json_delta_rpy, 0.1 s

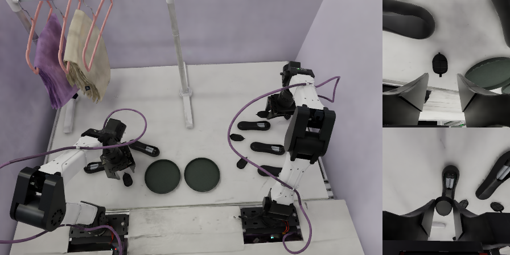R 390 -366 97, 9 -6 -99, -100 0 -9, 33. L 184 222 48, 8 -2 -100, 40 -92 5, 56. Camera -166 -26 967, 50 -1 -86, -5 -100 -1

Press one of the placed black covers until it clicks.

{"right": {"position": {"x": -0.8, "y": 0.0, "z": -0.3}, "rotation": {"roll": 0.2, "pitch": 0.0, "yaw": 0.1}, "grip": 0.26}, "left": {"position": {"x": 0.0, "y": -0.3, "z": 0.4}, "rotation": {"roll": -0.1, "pitch": 0.0, "yaw": -0.1}}}
